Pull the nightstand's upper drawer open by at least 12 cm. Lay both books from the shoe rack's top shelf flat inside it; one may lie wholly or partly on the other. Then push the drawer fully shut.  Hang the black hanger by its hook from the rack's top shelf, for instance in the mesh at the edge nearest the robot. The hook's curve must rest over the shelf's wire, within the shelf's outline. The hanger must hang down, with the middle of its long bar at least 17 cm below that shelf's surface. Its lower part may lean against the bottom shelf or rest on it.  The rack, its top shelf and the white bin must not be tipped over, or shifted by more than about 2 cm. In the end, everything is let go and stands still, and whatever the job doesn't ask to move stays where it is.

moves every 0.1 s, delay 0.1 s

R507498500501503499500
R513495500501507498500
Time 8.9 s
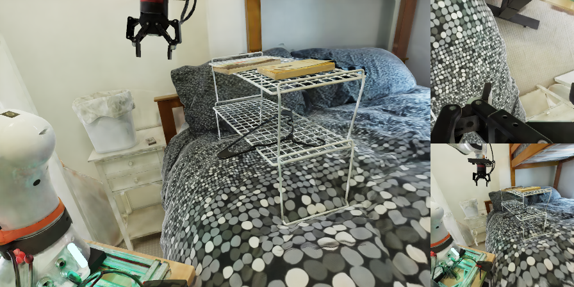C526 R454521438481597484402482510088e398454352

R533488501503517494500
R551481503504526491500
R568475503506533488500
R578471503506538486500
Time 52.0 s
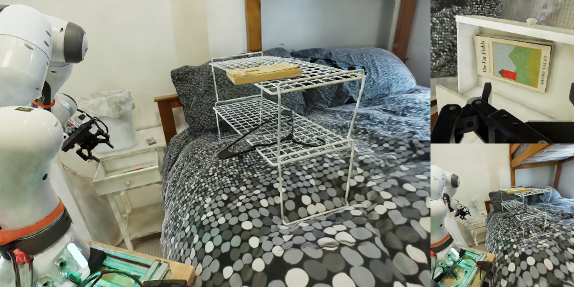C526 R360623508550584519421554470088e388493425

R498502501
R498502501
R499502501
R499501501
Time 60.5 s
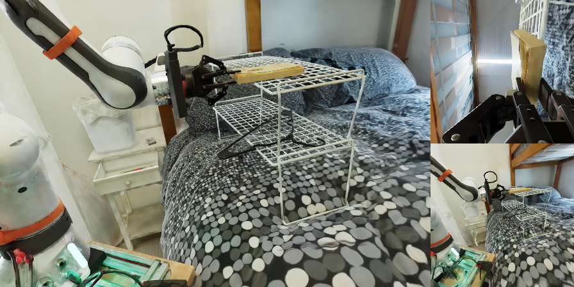C526 R514533422599500517500600499021e389454346

R497491498
R495484498
R489463497
R483445495
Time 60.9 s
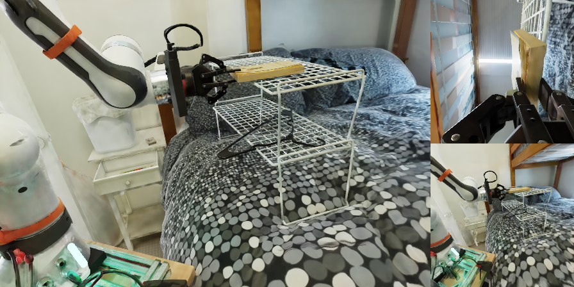C526 R514531422599499517501600500021e388454344

R464442507
R446444519499501502490
R423461539499502502490
R407477554498503503490
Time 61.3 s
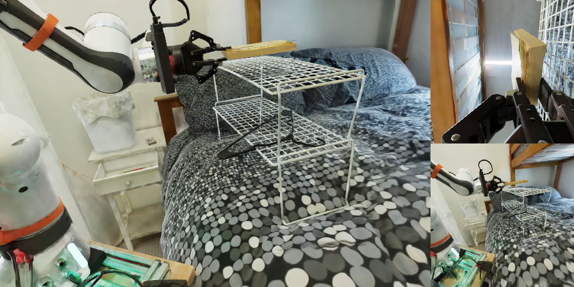C526 R506516426599500514500600502021e381457336

R401491560497504503490
R401498561496505503490
R407505560495504504490
R412511561495504505490
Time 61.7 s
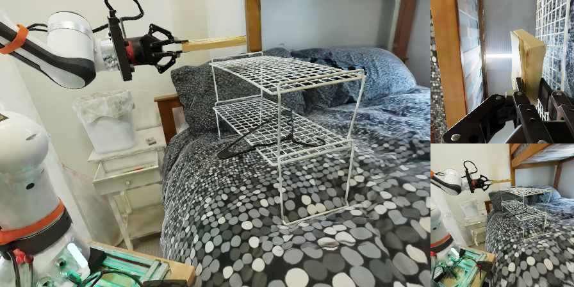C526 R477511443599502512497600503021e377458334

R416523561494503508490
R418534561493502510490
R420547559493500513490
R420556556492498515490
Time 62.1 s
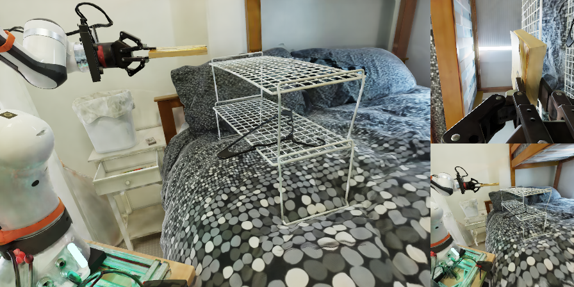C526 R450515460599508512492600501021e380455346

R421567552493496517490
R421574547493495518490
R421580544494495519490
R421583541494494520490
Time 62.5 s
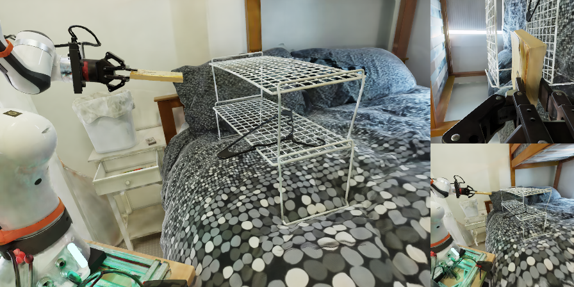C526 R426533475595524518477597494021e384455363

R420585541494494520490
R419586541494493521490
R417587542494493522490
R417588542494493522490
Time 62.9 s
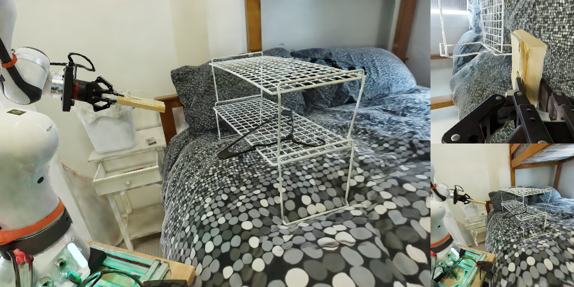C526 R403556486588541525461591486021e387459383

R425588546495494520490
R432588550496495517490
R448590558497497513490e494563579
R461593563498499509490e489573577
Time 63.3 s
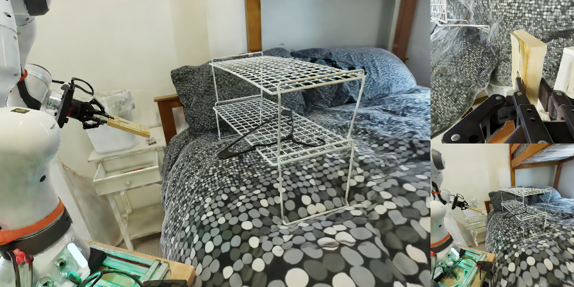C526 R382580497577556529448583479021e388470403

R474588562498500506490
R480583558499500504490
R484569546500500503490
R486555536
